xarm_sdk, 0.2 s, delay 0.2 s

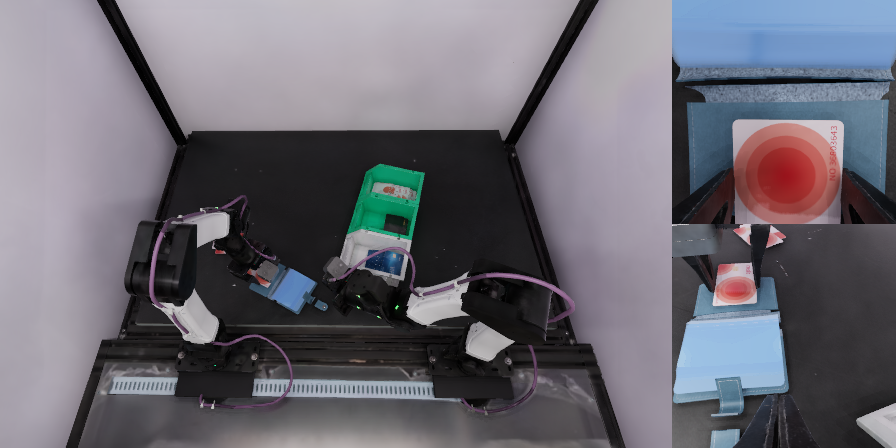R 173 41 82, 48 73 -49, 83 -55 -1, 0. L 225 227 17, -12 -32 -94, -88 47 -4, 53. Camera -182 -3 965, 51 3 -86, 2 -100 -2
right.set_servo_cartesian([173.1, 41.3, 81.9, -178.7, -60.7, 55.2])
right.set_gripper_position(0)
left.set_servo_cartesian([225.4, 227.3, 16.6, -177.6, -19.7, -118.7])
left.set_gripper_position(516)

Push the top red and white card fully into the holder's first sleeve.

right.set_servo_cartesian([159.4, 54.2, 74.7, -179.6, -64.2, 60.0])
left.set_gripper_position(468)
